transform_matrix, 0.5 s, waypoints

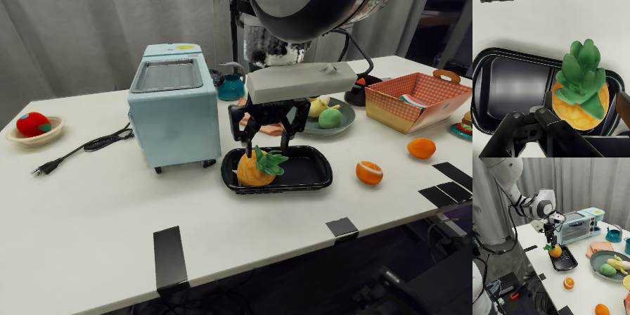R 456 192 119, -1 2 -100, 19 98 1, 68. Camera 147 387 388, 73 -30 -62, -41 -91 -3
matrix: -0.981 0.195 -0.010 0.456 0.194 0.981 0.016 0.192 0.013 0.013 -1.000 0.119; gripper: 0.068

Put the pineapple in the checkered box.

matrix: -0.982 0.189 -0.002 0.454 0.189 0.982 0.005 0.190 0.003 0.005 -1.000 0.091
